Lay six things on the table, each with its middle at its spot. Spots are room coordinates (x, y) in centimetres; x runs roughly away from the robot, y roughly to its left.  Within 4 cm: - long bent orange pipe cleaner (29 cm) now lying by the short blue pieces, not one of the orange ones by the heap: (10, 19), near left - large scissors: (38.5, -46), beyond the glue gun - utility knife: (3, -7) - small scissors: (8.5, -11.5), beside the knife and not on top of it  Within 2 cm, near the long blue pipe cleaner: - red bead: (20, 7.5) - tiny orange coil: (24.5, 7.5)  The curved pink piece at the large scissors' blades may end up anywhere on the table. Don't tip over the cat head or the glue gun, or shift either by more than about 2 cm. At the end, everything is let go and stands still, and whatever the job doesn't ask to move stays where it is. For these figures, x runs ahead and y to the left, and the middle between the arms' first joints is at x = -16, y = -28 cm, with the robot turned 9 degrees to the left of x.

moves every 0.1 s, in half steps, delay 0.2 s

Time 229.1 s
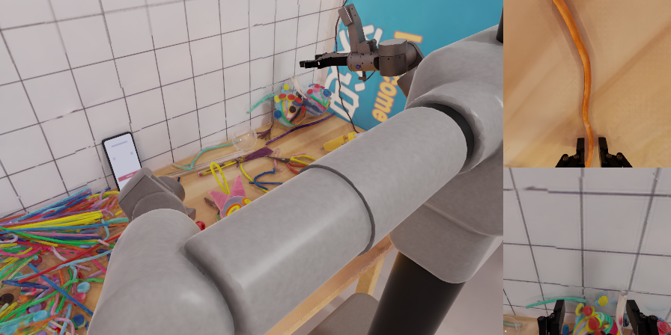C537 R543599516431528566569501572070e632624420 L460662343499600491599500487015e486557283

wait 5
L501478506
L502456510
L497438540502508501500
L494430561502516501500
L490446595505528503500
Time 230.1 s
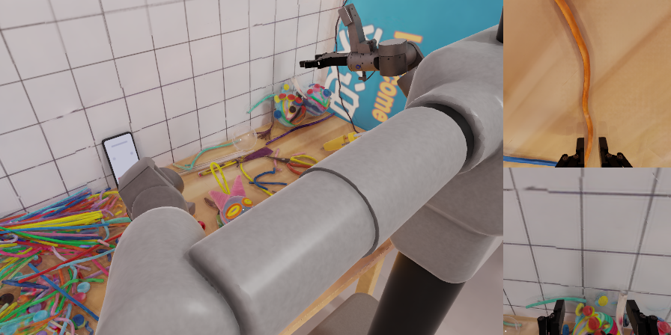C537 R543599516431528566569501572070e632624420 L460655345499599490599499485016e485556284

L487464616505538503500
L487478623505542503506
L485484625505542503506
L487488623502542501506e462492600
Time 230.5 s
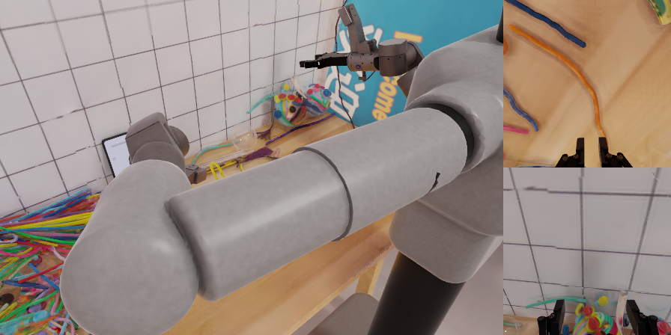C537 R543599516431528566569501572070e632624420 L458647363496600493594501465017e479553294

L489490624502540501500e471498600
L498494626506538499500
L501494623507536496500
L505494624509532496500
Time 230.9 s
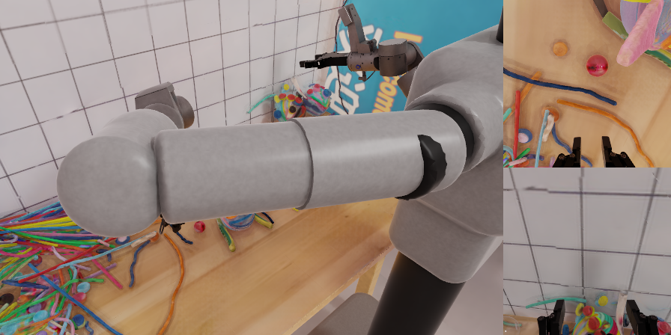C537 R543599516431528566569501572070e632624420 L456645392494600499577504436023e472550316

L509496623509530494500
L520500623510526491500
L525502621510520489500
L535506619511516487505
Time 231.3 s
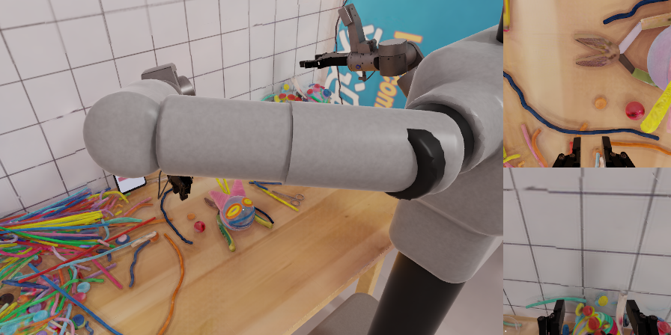C537 R543599516431528566569501572070e632624420 L458644417500600507561505421023e471551336

L543508619513512485505
L547512616514508482500
L549514616514508480500
L547526602510506483500
